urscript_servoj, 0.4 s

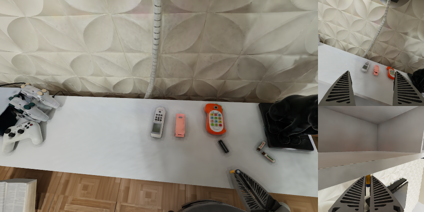R joints -33 -27 -95 -50 -148 -69 29, 452 21 38, 80 59 8, -59 81 0, 12. L joints 123 -18 -13 -166 -19 29 -12, 342 276 228, 92 2 -39, 14 -94 30, 119. Camera 408 233 565, 47 11 -87, 9 -99 -8
servoj([-0.5689, -0.4727, -1.6582, -0.8653, -2.5893, -1.1956, 0.5129]) # right
rq_move(229) # right
servoj([2.1387, -0.3064, -0.2182, -2.8904, -0.3288, 0.5113, -0.2120]) # left
rq_move(2) # left

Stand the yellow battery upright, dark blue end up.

servoj([-0.5768, -0.4506, -1.6551, -0.8251, -2.5723, -1.1981, 0.4903]) # right
rq_move(239) # right
